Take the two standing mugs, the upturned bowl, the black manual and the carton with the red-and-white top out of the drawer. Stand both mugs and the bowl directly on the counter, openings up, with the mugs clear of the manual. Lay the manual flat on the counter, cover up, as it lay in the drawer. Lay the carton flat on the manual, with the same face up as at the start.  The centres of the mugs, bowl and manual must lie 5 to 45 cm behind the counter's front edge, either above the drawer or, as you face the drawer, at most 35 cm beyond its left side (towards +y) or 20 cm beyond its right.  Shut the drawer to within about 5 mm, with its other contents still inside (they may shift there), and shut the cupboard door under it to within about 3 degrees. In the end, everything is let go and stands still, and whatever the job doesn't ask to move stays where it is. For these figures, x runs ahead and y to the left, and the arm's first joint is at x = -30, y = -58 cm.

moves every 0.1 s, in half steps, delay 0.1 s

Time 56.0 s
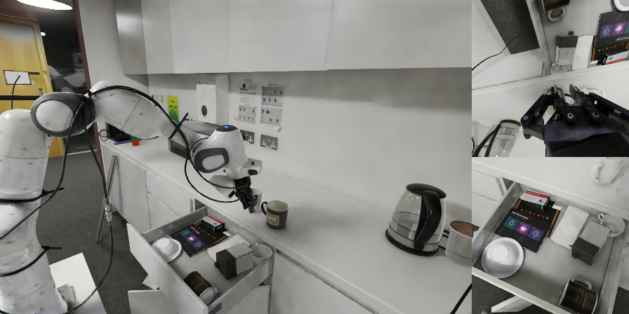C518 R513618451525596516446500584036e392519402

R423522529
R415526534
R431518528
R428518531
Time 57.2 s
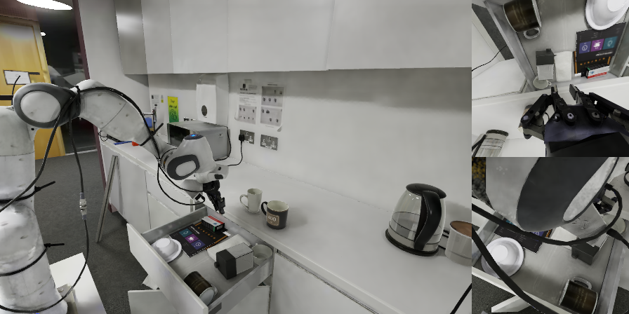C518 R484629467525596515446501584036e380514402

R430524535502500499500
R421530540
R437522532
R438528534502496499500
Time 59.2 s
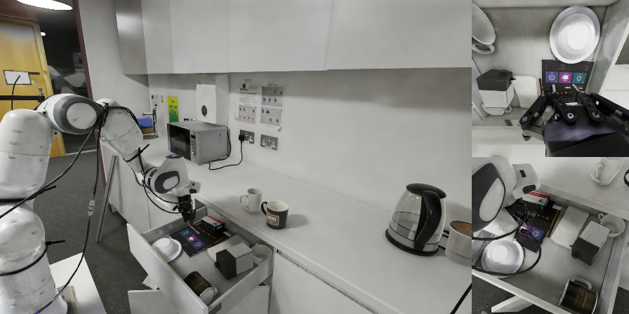C518 R446662492511599508428502569042e383522419

R480546538494488507505
R481542535494488507500
R480536531494488507500
R483532528494490507500
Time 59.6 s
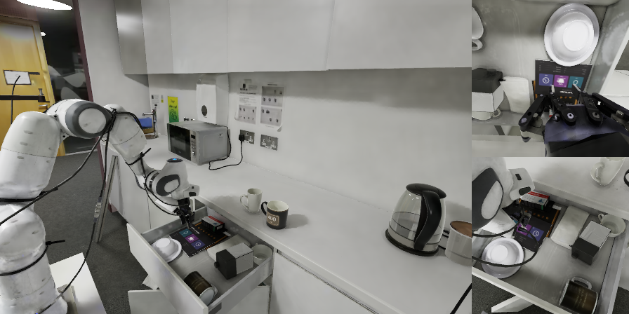C518 R443667496508599506425502566047e385526423

R488528524496492506500
R491524521496492506500
R490524519496492506500
R490522519496492506500
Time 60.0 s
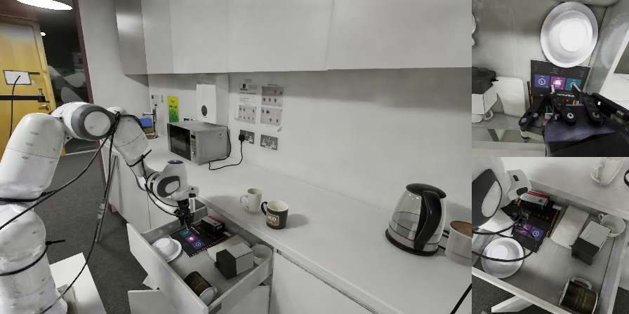C518 R442670497507600504423502564047e386528426

R488522519496492506500
R492518518498494505500
R493514515497496503500
R496510512
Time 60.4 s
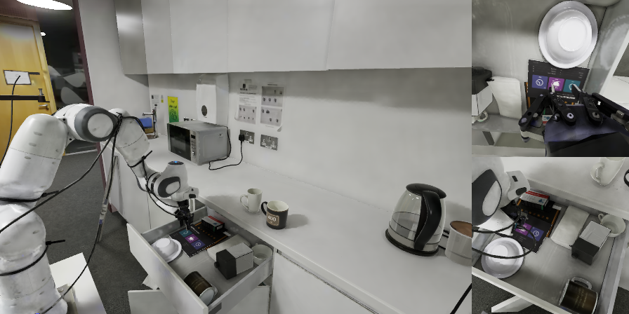C518 R441672499506600504422502562047e387529427

R495508510
R497508508
R497508508
R498508507
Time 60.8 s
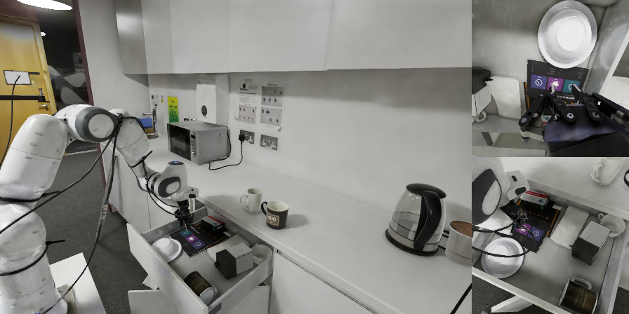C518 R440672499505600503422502562047e387530427

R500506506
R501504504
R501500502
hold
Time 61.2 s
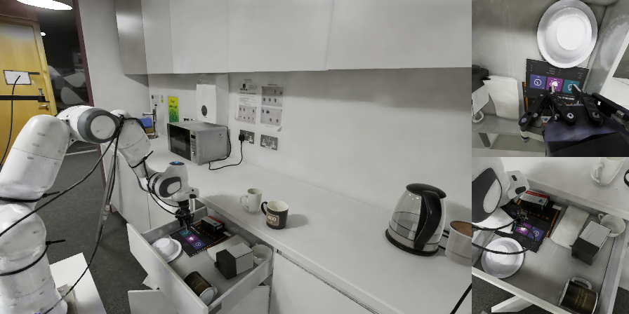C518 R441673500505600502421502561047e387531428

hold
hold
hold
hold
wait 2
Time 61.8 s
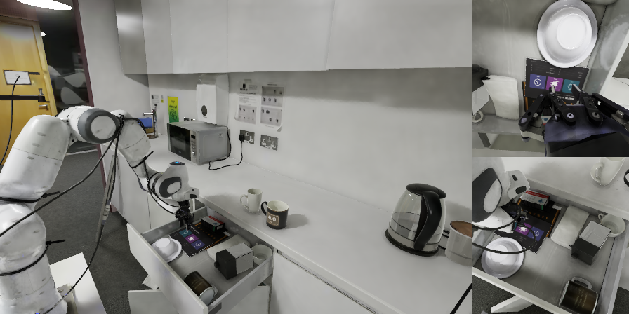C518 R441673500504600503421502561047e387531428

hold
R489526487
R479552478
R479554478
R468556472
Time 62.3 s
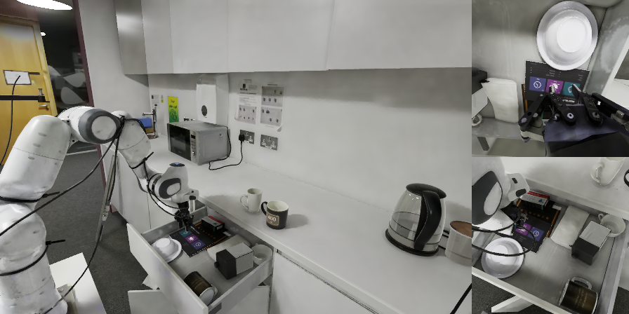C518 R439677498503600501421502561047e388532429

R461550464
R449534455506500498500
R443520447506500498500
R438506444506502498500
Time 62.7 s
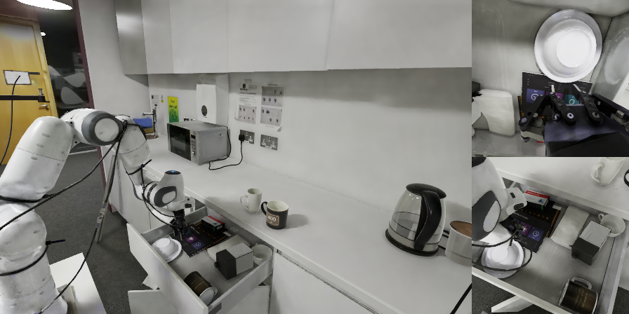C518 R433684492502600500420502561047e388532430

R435494441507502495500
R432486440507502495500
R421488427
R421494421
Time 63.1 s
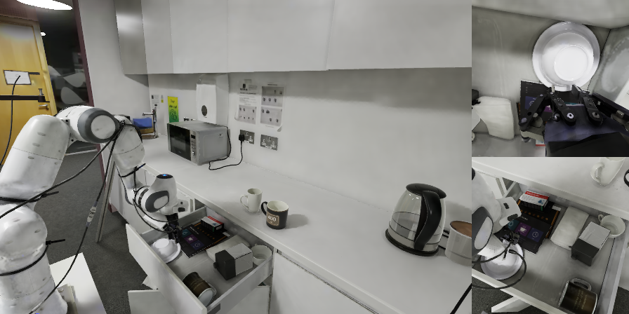C518 R427684488504600504420501560047e385530428

R425498419
R439500429
R451500439
R465500451
